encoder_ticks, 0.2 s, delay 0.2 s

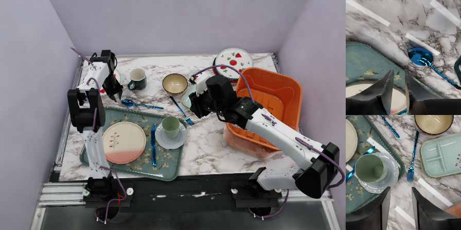R joints 41 74 67 -29 0 0, 280 -53 234, 60 54 -59, 67 -75 0, 32. L joints 0 126 108 -63 -5 -33, 434 308 68, 14 10 -98, 57 -82 -1, 17. Camera -167 35 948, 49 0 -87, -1 -100 -1
2516,2892,2811,1723,2049,2044,32,2053,3485,3277,1330,1994,1667,17

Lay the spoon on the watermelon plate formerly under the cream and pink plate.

2516,2892,2811,1723,2049,2044,32,1835,3489,3289,1209,1863,1042,27
